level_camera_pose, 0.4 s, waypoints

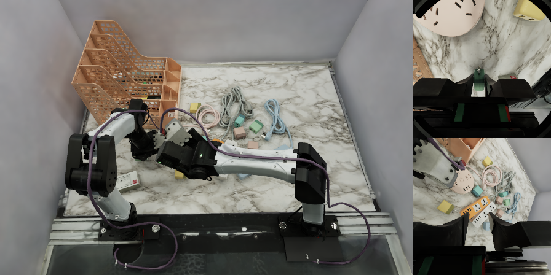R -29 782 405, -10 61 79, 74 -48 47, 50. L -238 912 445, 22 98 -1, 13 -4 -99, 27. Camera 948, 0 87 50, 100 0 0
R493695351490561579574452547050 L441728361522598499513496401027

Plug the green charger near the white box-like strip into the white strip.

L454716362534594497556477420000
